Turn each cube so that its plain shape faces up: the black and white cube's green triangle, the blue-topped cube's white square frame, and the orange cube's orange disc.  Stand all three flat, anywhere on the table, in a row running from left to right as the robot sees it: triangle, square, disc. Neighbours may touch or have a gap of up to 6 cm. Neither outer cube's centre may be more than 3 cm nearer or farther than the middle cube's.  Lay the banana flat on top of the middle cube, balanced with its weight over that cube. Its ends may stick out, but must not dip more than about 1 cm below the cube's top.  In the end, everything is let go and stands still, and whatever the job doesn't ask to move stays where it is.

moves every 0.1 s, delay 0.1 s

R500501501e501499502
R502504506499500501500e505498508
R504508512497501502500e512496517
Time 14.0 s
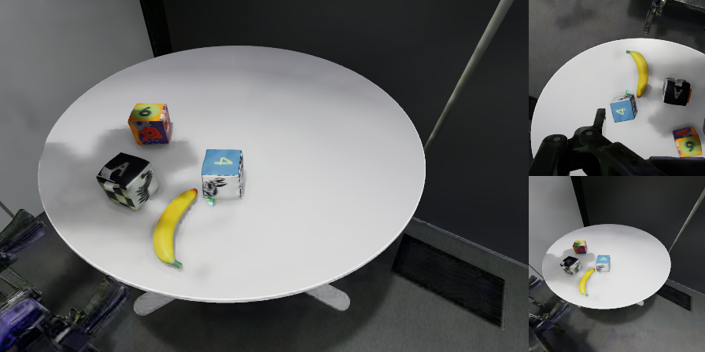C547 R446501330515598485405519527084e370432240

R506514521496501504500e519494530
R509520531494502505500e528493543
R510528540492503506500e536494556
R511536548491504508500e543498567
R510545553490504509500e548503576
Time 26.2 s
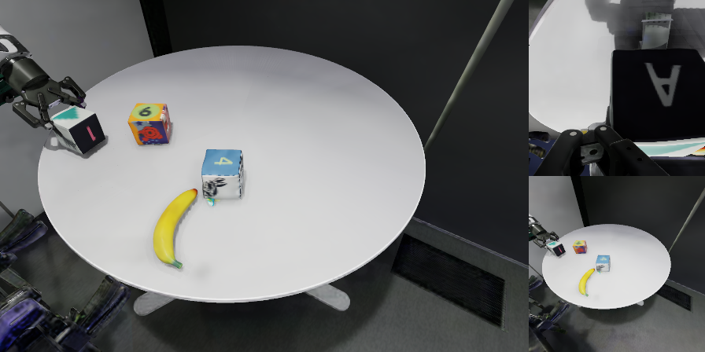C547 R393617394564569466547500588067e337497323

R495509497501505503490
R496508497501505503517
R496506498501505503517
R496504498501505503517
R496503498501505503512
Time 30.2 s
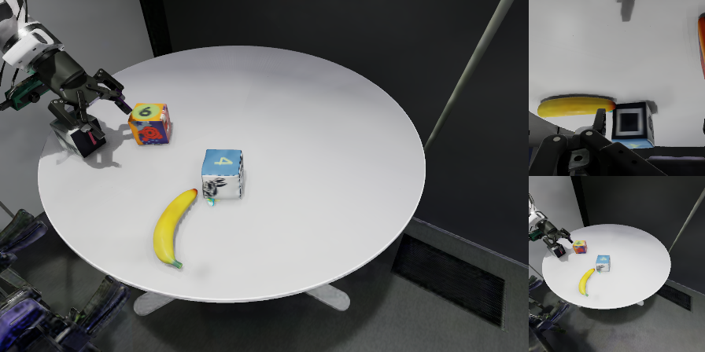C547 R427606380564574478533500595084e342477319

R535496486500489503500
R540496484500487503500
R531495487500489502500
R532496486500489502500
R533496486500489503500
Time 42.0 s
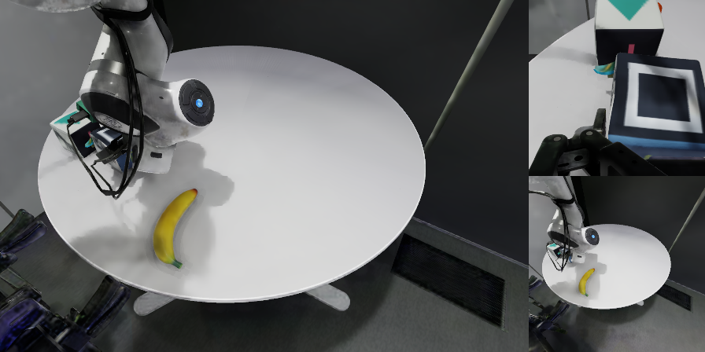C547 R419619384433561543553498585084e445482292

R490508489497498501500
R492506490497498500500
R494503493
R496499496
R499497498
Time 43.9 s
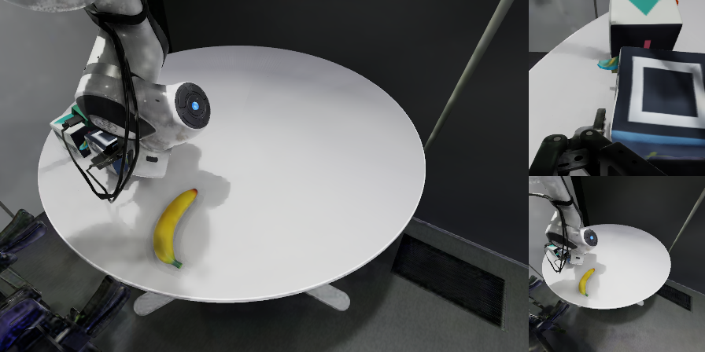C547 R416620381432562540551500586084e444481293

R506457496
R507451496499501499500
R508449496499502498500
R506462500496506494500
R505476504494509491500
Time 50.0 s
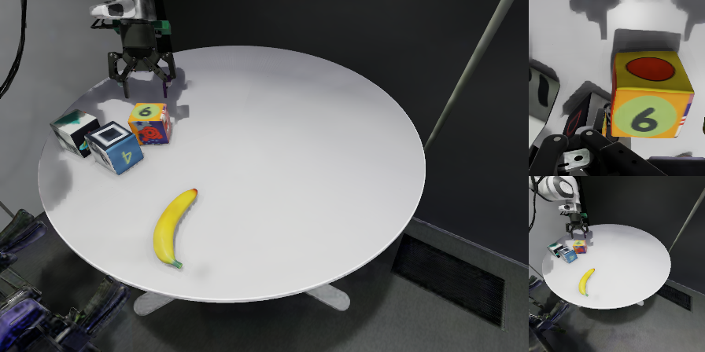C547 R431609410502592461600501508084e388499335

R504518499e493510502
R505522498e491512503
R505524498502499498500
R506523499502499497500
R506522500502498497500
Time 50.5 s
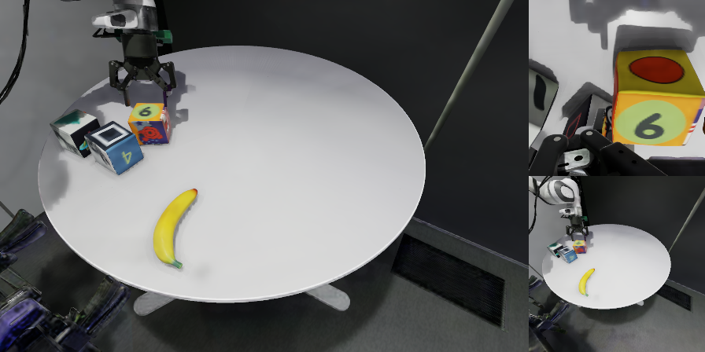C547 R431613408500592461600503507084e387500335

R506519501502498497500
R506517501501498497500
R506516502501498497500
R506516502502498497500
R506514503502498497500e490514502
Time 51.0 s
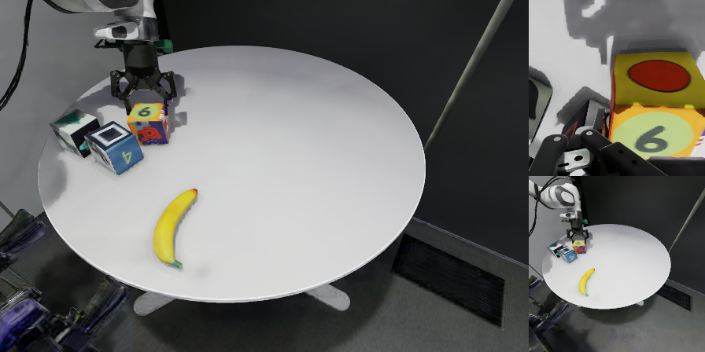C547 R431618406501592461600502507084e386501335

R505512503502499498500e489514502
R506511503502498497500
R505510504501498497460
R505509505501498497460
R506508506501498497460
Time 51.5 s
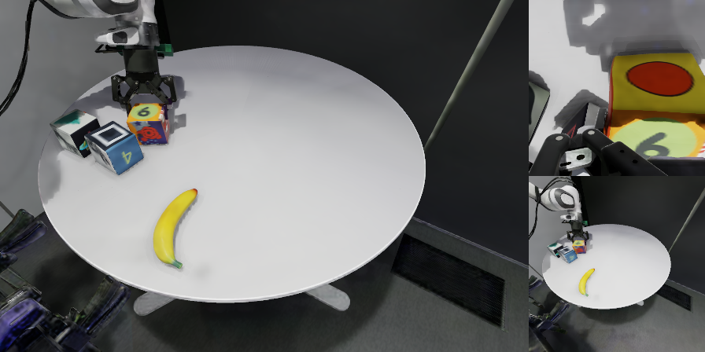C547 R431620405500592461600502507077e383502335

R506507506501498498460
R506508506501498498460
R505507506501498498460
R504506506501498498460
R503505505
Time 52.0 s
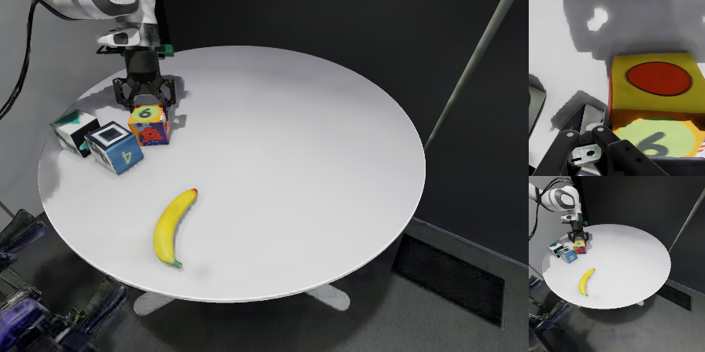C547 R431620405502592461600502508071e383503335

R502505504
R501505503
R501505502
R500505501
R500505500
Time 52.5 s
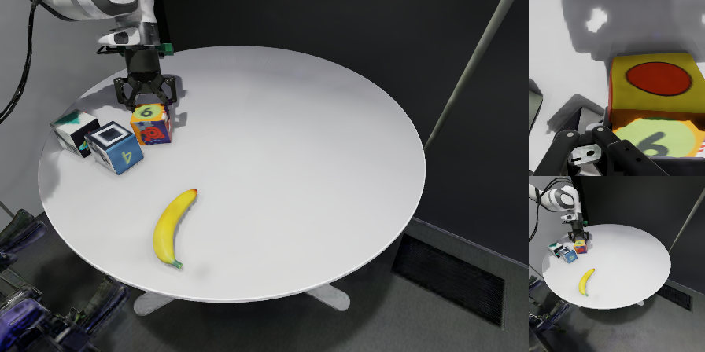C547 R432620406503592462600500509071e382504336

R500505500
R500505499
R500505499
R500505499
R500505499
R500505499
R500499499
R500492499
R500477499501501500490
R500462498502500500490
R499445493506498501490
R496431487509496503490
R493425477513493506490
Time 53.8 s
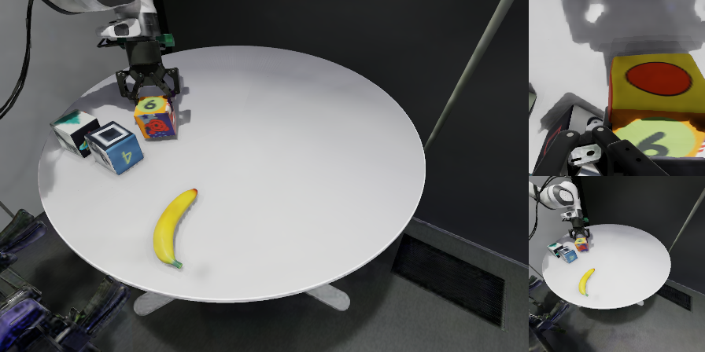C547 R435614409507594466599496512071e381499335

R489424467516490508490
R486435459519489510490
R483446452520487511490
R481464450520486512490
R479478450520486513490
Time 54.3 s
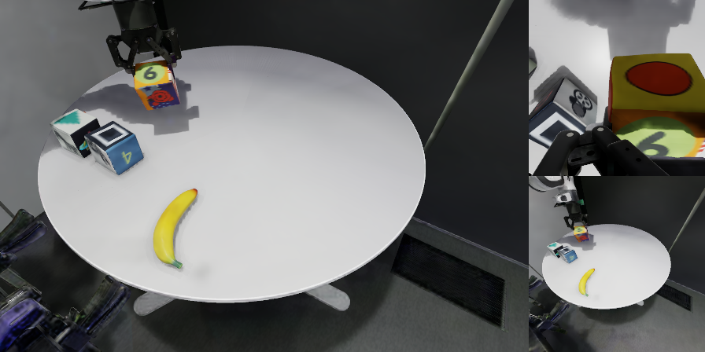C547 R440594408509599488597494523071e375475327

R478488453520485514490
R477492457521484514490
R479491462522484514490
R481489465522483515490
R482486469522483515490
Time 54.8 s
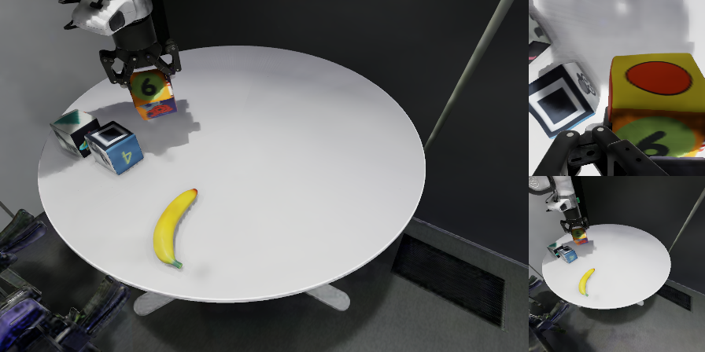C547 R441593395496599516592497540071e382458316

R483484472522483515490
R484484474522483515490
R483485476522482515490
R481485478522482517490
R482485479522482518490
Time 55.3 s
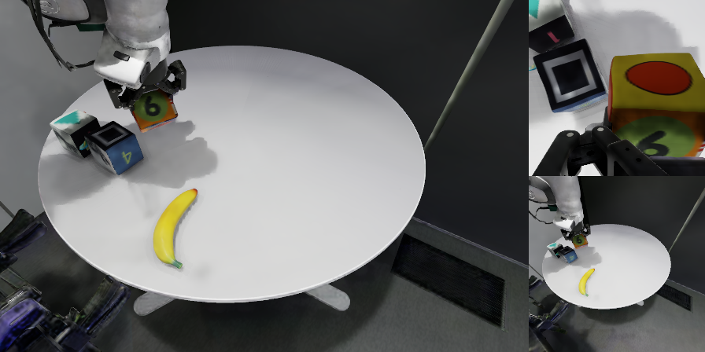C547 R443595384476590537583499556071e397453308

R482486481521482518490
R484488482521482519490
R485492483520483519490
R487495485520483520490
R489506487519483520490
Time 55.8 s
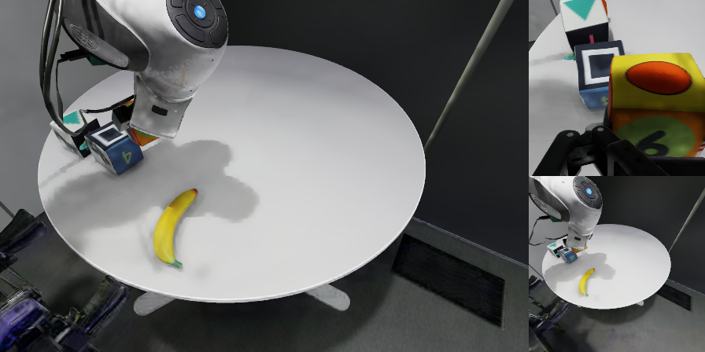C547 R443595375450571549571500571071e411456305

R490516487518483521490
R491528488515483520490
R491536488512484518490
R490530491509486515490
R490527495507487512490
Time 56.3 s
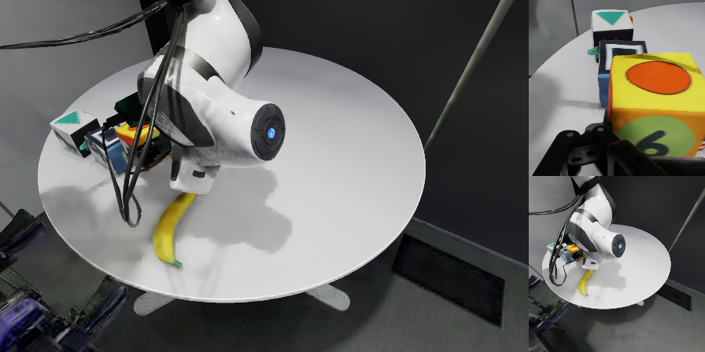C547 R444605368431549553560499580071e427472307

R490520498505489510490
R490514500504490508490
R491507500503491507490
R491502500502492506490
R491499499502493505490
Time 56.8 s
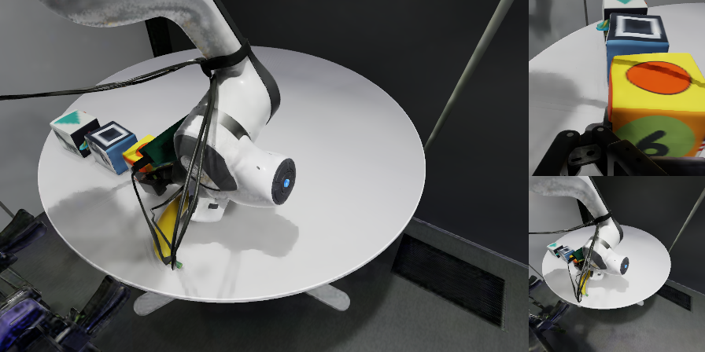C547 R443618367425542551555499583071e435488309

R491496499501494505490
R490494499501495505490
R490494499501495504490
R490493498501495504490
R490494498501495504490
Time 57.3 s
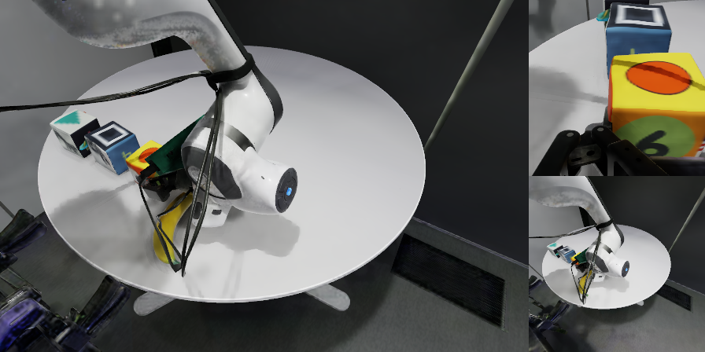C547 R444622367423540550555499584071e436493310

R490496498501495503490
R490497498500495503514
R490497498500495503514
R490497498500495502514
R490496498500495502508
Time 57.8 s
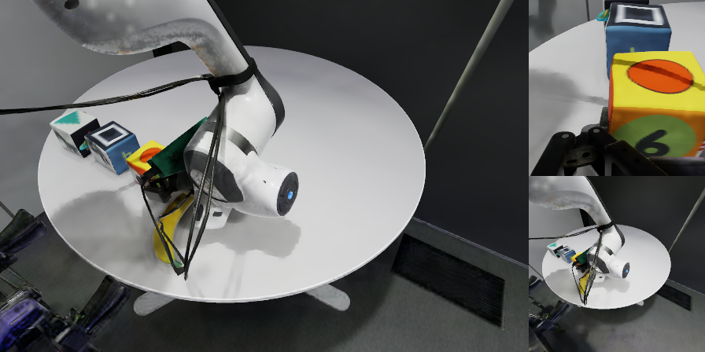C547 R444622367423539551555499584076e437494309

R490492499500495502500
R491489500500496502500
R492488500500496502500
R493488500500496502500
R495488499500498502500
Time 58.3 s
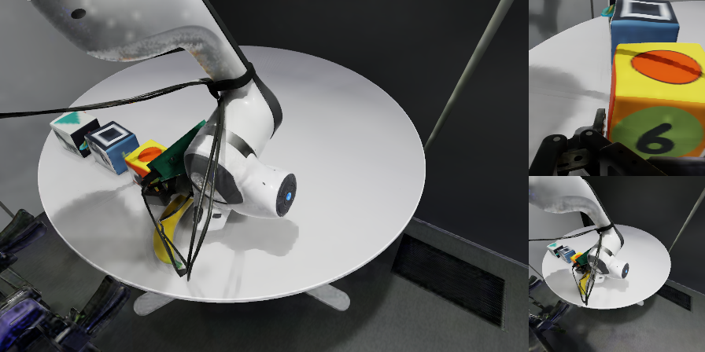C547 R442624367421539548552499585084e437496310

R497489499
R499491499
R498494498
R497497498
R496499498
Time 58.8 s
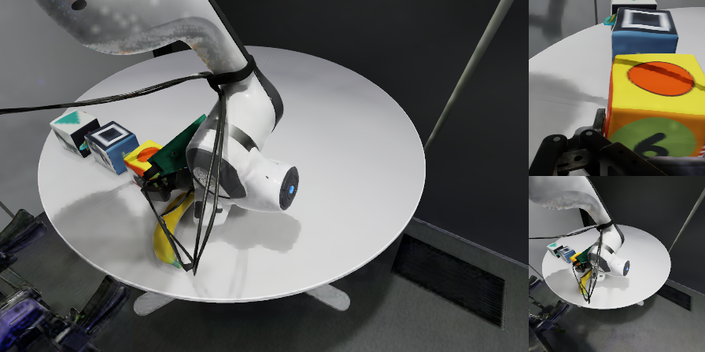C547 R442621367420538547551499586084e437494309

R497500499
hold
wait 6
R501493499
R502486497
R504471495
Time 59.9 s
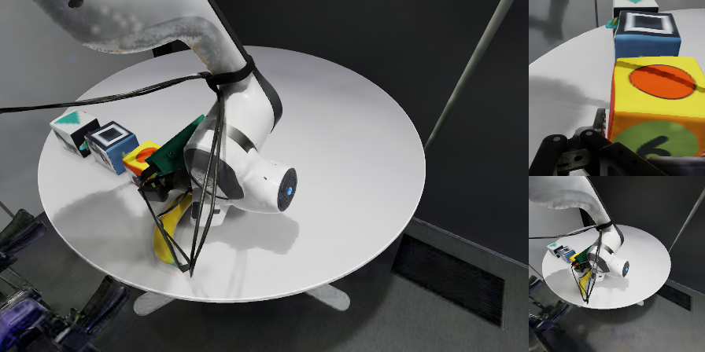C547 R441621367420537547551500586084e437493308

R507458493
R509442491498500499500
R509431489497501497500
R507430486495505494500
R504433484493508491500
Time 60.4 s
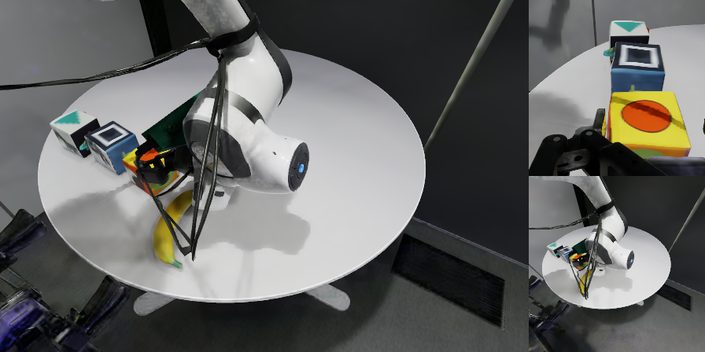C547 R445604366421538549553500585084e434481305

R501442481490512487500
R500449479487515484500
R499455478485518483478
R500456478485519483478
R501460478485520484480
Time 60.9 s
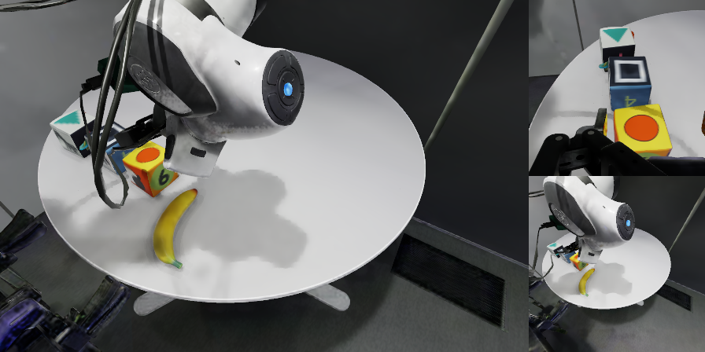C547 R448585360436556553565501576077e420455296

R502464478485520485489
R503471477484520486500
R504477476483520486500
R505485476482519487500
R506491477482519488500
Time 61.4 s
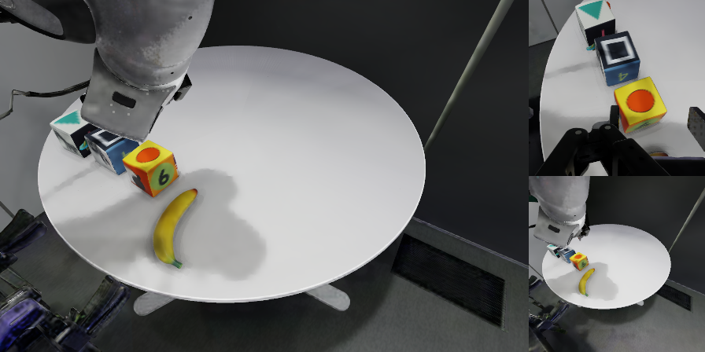C547 R450575353462576552582502557062e403439282

R508501478482519489500
R510508479482519489500
R511518479481519490500
R512525481481518491500
R512533482480518492500
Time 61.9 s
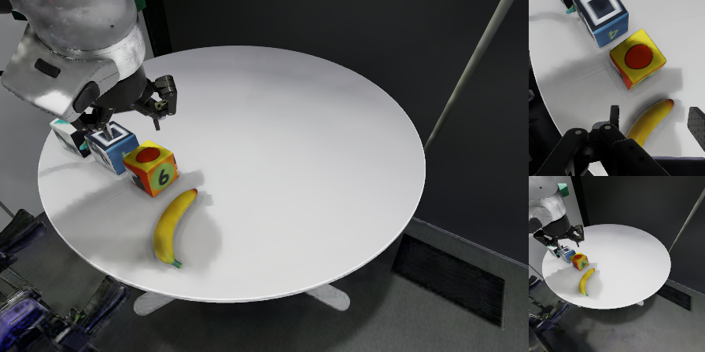C547 R451578343484591538593502536062e395435275

R514539483480518493500
R514532490485513494500
R515536491485512495500
R517539490484513495500
R518535493486511495500
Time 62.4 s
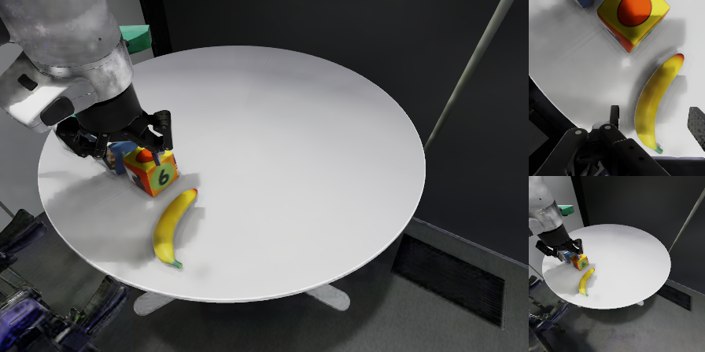C547 R451590336494598520599503516062e395437284

R520536495487510495500
R521535498488508496500e508527544
R521533499490507496500
R520528501492506497500
R518525504494504497500
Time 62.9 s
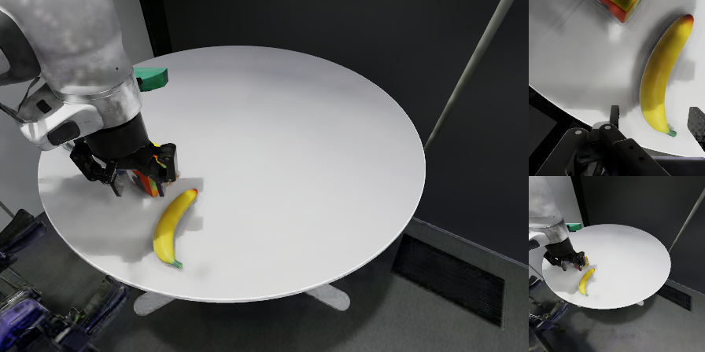C547 R452601331497600506600503504062e397443296

R517521506496502497500
R516518508497501497500
R515516508498501497500
R514515508498501498500
R514515508
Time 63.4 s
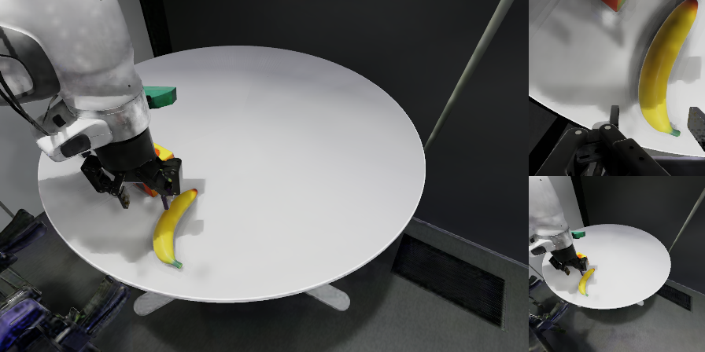C547 R453607330498600501600502500062e398448302

R514515508
R514513508500501498500
R514510509
R513507509
R512505510
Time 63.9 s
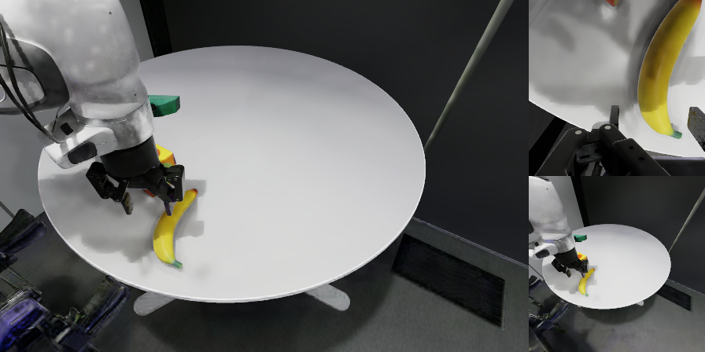C547 R454610329498600499600502500062e399450305

R512505510
R511504510
R510504508
R507504505
R504503502
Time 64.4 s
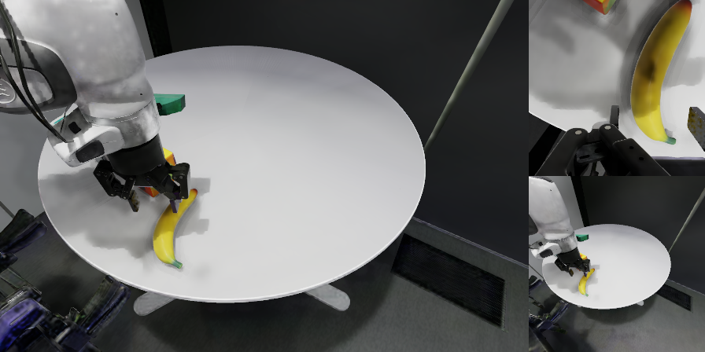C547 R456611332499600500600501499062e400452306

R501501501
R500500500
hold
R499498499
R499498499
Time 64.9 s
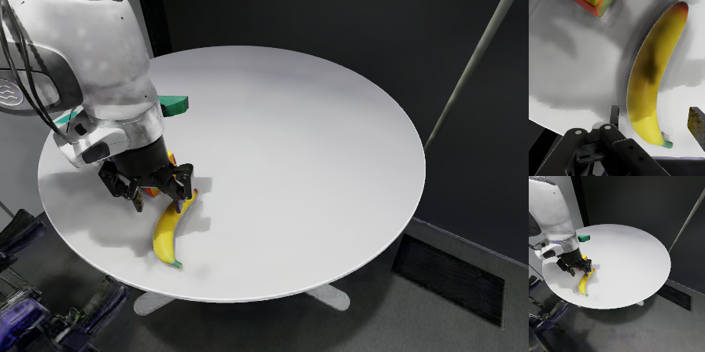C547 R457612332500600500600500499062e400453307

R499498499
R499498499
R499498499
R499498500
R499498500
R499506499
R499513499
R499522499
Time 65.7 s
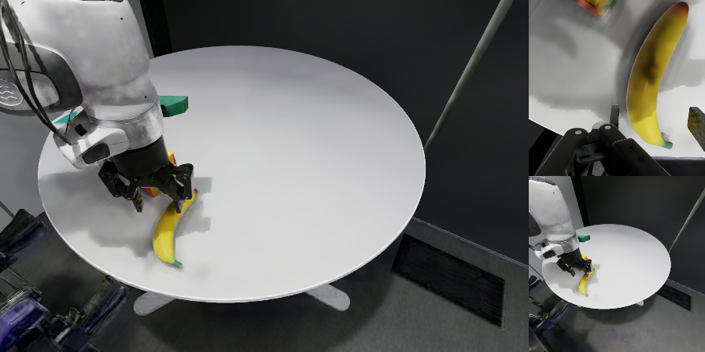C547 R457612332500600500600500499062e401453307

R500529498
R502533499
R503534501
R504528502
R504526502
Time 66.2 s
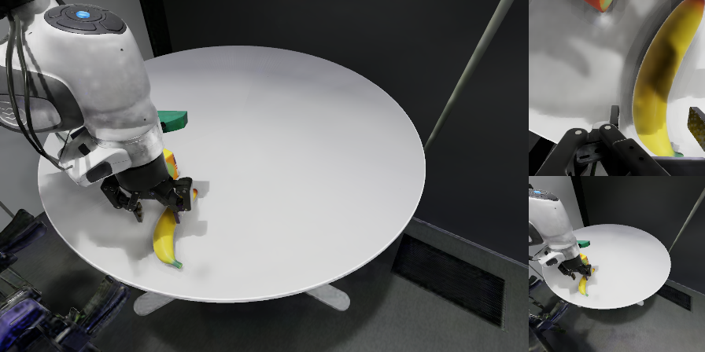C547 R455620331499600501600501499062e405457309

R504523503
R503521503
R503519502
R502516502
R502516501
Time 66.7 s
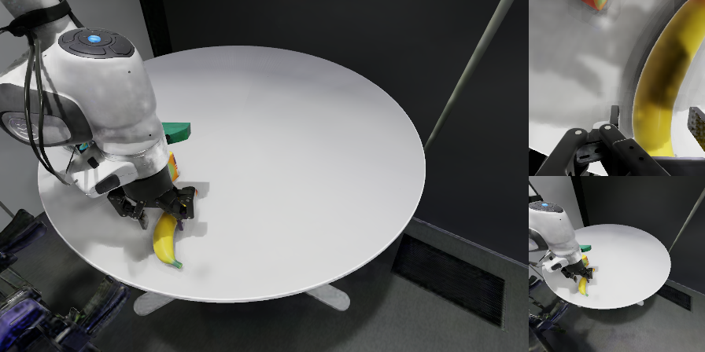C547 R456625331500600500600500499062e409462312

R502516501
R502514501
R502512501
R501511501
R501508502499499500460
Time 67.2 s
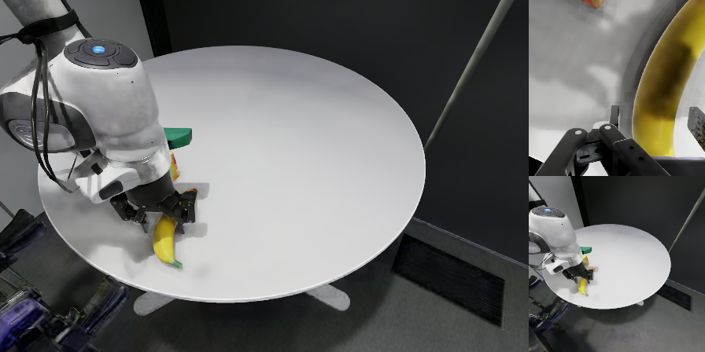C547 R456628331500600500600500499062e410464313

R501506501499499500460
R501504501499499500460
R500503500499499500460
R500503500499499500460
R500503500499499500465
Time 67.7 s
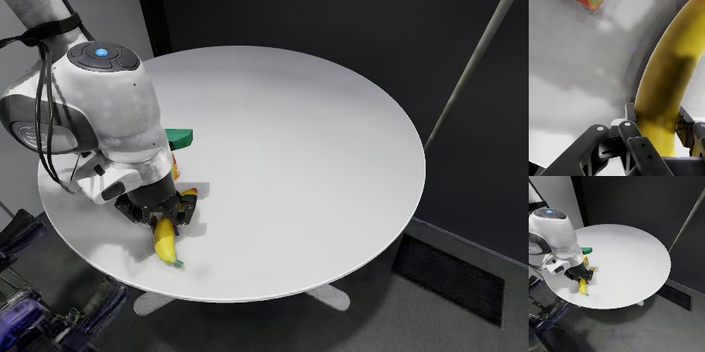C547 R456629332500600500600500500034e411465313

R500503500499500500467
R500503500499500500467
R500503500499500500467
R499503500
R499503499
R499503499
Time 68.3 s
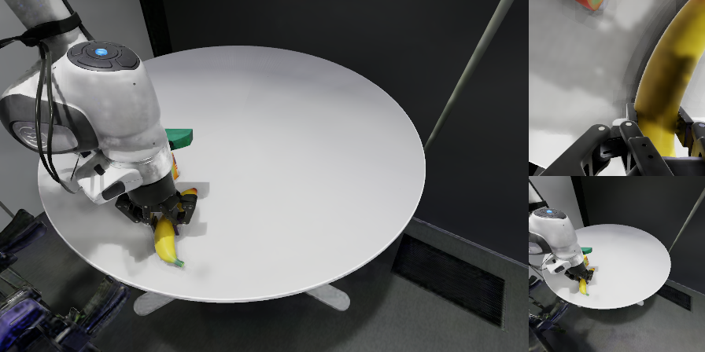C547 R456629332500600500600500500033e410465314

R499503499
R499503499
R499503499
R499503499
R499496499
R499488499
R499472499
R498456500
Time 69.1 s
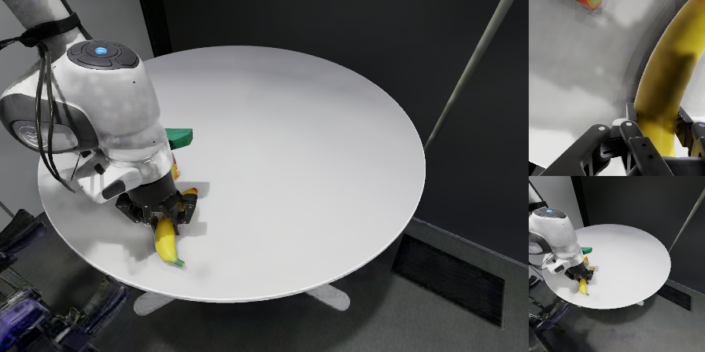C547 R457628332501600499600499500033e409464314

R494439503
R487427504
R474427512502499503490
R463432519503498503490
R455448525503498503490
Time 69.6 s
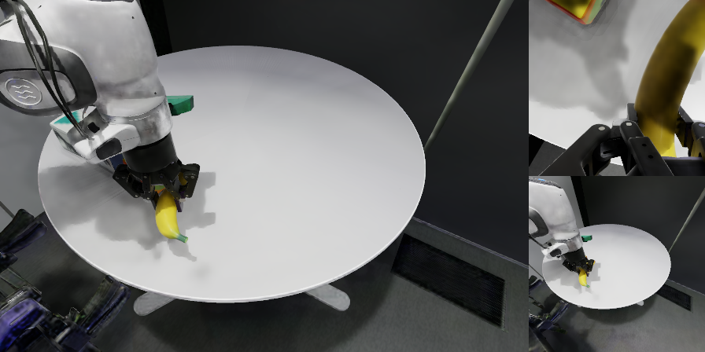C547 R459612336503600497600497502033e398455310

R452463527502498503490
R453475526501497503490
R466483515501498503490
R469485515501498503490
R470485518501498503490
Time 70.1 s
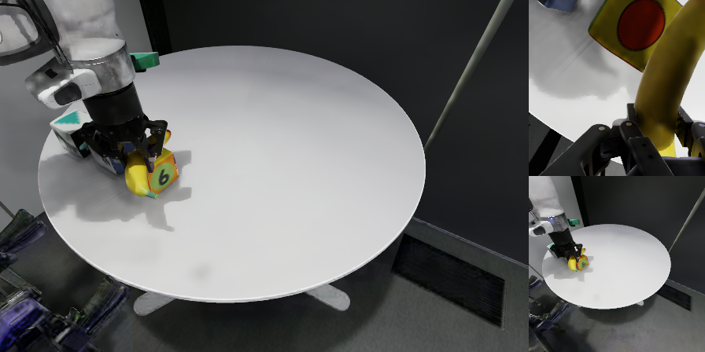C547 R445602348502600499600498507033e387448305

R467483525501498503490
R473483521
R472484524501498502490
R471485525501498502490
R468485530501498502490
